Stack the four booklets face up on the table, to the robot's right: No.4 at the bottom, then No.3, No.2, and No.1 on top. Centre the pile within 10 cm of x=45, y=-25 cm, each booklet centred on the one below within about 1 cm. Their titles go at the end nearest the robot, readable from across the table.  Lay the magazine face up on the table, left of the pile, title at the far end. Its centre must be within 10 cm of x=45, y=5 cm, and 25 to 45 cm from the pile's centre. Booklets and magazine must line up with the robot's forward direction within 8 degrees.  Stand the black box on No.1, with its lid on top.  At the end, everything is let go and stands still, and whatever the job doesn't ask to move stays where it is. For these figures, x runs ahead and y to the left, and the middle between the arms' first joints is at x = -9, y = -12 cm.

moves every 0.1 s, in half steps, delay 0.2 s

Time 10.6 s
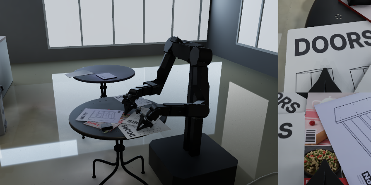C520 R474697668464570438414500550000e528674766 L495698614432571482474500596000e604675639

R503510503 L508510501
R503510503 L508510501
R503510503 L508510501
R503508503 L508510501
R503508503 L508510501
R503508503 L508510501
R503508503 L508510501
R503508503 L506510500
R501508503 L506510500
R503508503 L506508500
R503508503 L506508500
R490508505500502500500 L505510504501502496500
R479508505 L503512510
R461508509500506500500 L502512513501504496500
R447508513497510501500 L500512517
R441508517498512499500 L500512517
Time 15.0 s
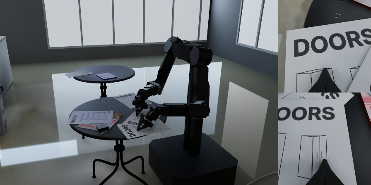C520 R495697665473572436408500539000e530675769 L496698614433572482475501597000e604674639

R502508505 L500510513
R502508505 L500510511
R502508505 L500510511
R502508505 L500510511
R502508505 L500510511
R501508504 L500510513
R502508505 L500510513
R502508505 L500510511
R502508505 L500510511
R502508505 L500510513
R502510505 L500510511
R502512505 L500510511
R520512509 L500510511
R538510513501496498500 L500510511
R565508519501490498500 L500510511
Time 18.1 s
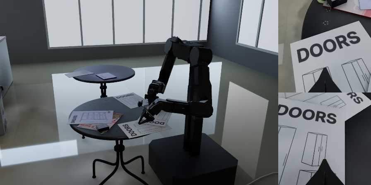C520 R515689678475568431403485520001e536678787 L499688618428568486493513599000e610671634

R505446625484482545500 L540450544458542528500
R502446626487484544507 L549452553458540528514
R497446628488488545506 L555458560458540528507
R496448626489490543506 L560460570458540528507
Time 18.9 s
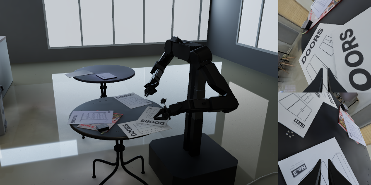C520 R512684732456539419428431505012e541647845 L525686635408538498528572564007e645656629

R481486627501498545505 L574476579459528532507
R474502627504500548508e528434535 L574482579463524533508
R473512624505502551506e530462523 L574488579464522536505
R464526614506508555508 L574506573465516534507
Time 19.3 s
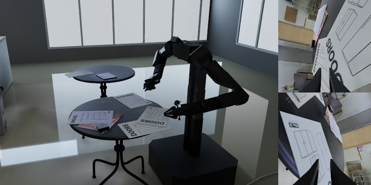C520 R510681758449522417454411505020e546628858 L543685649403520510522593528013e661648635

R460538600509508558506 L575520563466512530505
R450554569505510544506 L578526568483504517508
R452570540503510527500 L583534572499498504506
R456554505500506517500 L574536577504498501510
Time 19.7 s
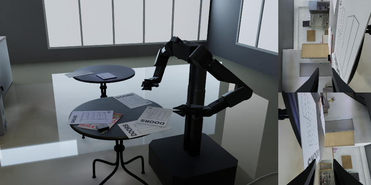C520 R505687781442506419490400500029e552627860 L560686665402502521501600499021e671646648

R457532483496504511500 L556540569504496501508
R476506477494500506500 L518540545501496503505
R486490478492500504500 L495540526503496503500
R495482479492498504500 L480518508500498506500
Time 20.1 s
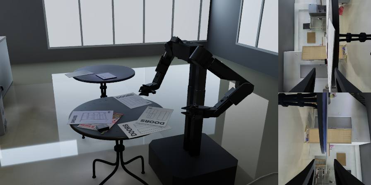C520 R499700786438504421498400496031e556639856 L576694681402502522502600499031e678644661

R493478478492498504500 L471500498499498508500
R493480478492498504500 L467484492499498510500
R493478478492498504500 L467484492499498510500
R493482483494500504500 L468482495499498510500
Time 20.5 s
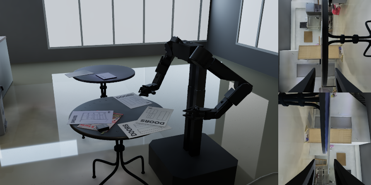C520 R499701785439504421498400496031e556640855 L579700684402505521505600500031e678646665

R496484486495500502500 L468482495499498510500
R497490490 L474484495499498510500
R500492494 L484488497500500506500
R499496497 L491492497
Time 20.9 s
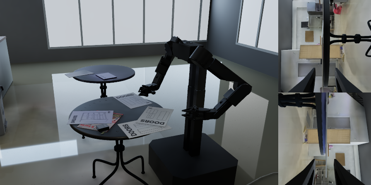C520 R499699784439502421499400498031e556640855 L577699683402503520503600500031e677647665

L494492498
L496494499
L499496497
L499498497
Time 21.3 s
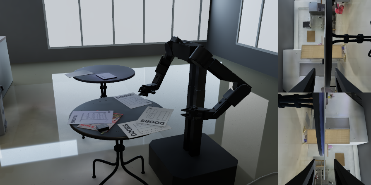C520 R499699783439501421499400499031e556640854 L575698683402501520501600500031e676648666

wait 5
R489502488 L483500513500496500500
R480502474 L465500526500494500500
R472494460497500503494 L451494536499492502500
R474494455497498503494 L451492538501492503500
R480498461499498502493 L451494529503494503500
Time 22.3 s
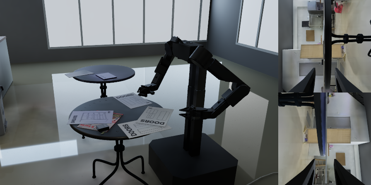C520 R496699781438502421499400498030e555642854 L571699686402502518502600499032e675650668

R485498471 L448496520
R495500483500498500495 L451496512499500502491
R501502492 L460494511499500504491
R506502494500498500480 L479496512501500503491
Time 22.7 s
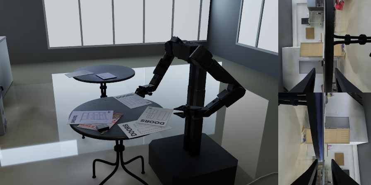C520 R491698775438501421500400499021e553645851 L562698689401502515502600499030e672656674

R506504496500498500481 L494500511
R506502496500498500495 L501502509
R504504495 L502502507
R506504496 L502502507
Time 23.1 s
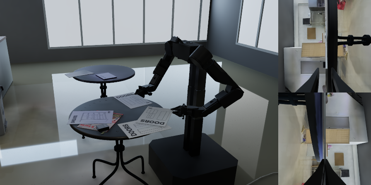C520 R490698774438500422500400499002e553645851 L557698690401500515500600499019e669659675

R503502497 L502502507
R503504499 L502502507501500498481
L502502505501500498481
L503500503500500500495
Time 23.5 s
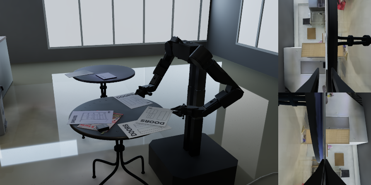C520 R491698774438500421500400499002e553645851 L557698690401500515500600499013e669659675

hold
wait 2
R500488500
R500476500
R498460512 L500488500
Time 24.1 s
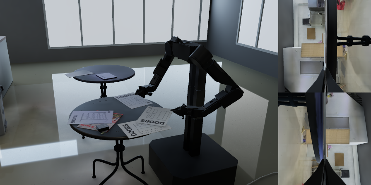C520 R491698774438500421500400499002e553645851 L557698691401501515501600499001e669659675

R491446526 L500476500
R480452563 L496458486499512497500
R469454587 L498452470498526493500
R457466610 L493440430493536495500
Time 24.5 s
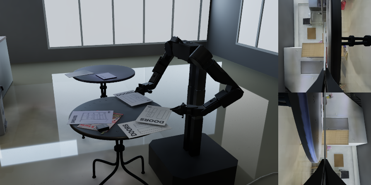C520 R490692776440500420500400500002e551639854 L556695691401501516501600500001e669658673

R452478623 L483438403489540496500
R453492619508504501499 L469444379486540497500
R460496607508504501499 L458446366485540501500
R467494582506506502499 L460464361484538498500
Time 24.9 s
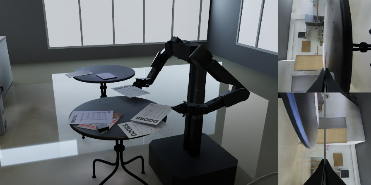C520 R484685794441498419500400503002e548629858 L556687679408508539509600501001e668650650

R473496565506506502499 L464482356483534494500
R482492540 L464504345482532491500
R484492526 L463508341482532491500
R490490518 L464516349482530491500
